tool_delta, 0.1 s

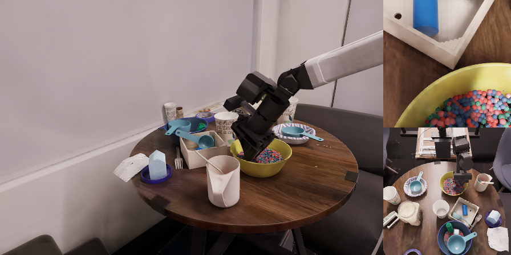R 149 338 565, -38 84 39, 72 0 70, 29. Camera 391, -3 38 93, 100 8 0

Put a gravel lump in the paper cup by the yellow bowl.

R488500511499496499502
